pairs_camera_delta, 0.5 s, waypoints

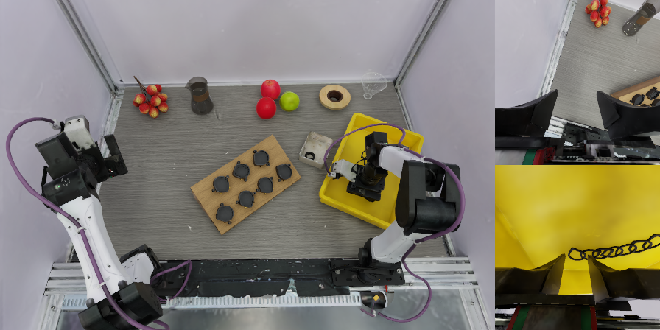R 404 86 1018, 4 43 90, 29 -87 41, 50. L -379 3 813, -19 -33 92, 95 -29 9, 84. Camera 951, -2 -50 -87

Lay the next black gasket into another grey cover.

R: position x=-5 y=-10 z=-17 rotation rx=+0.3 ry=+0.1 rz=+0.0 grip=-20 | L: position x=+0 y=+0 z=+0 rotation rx=-0.2 ry=+0.6 rz=+0.7
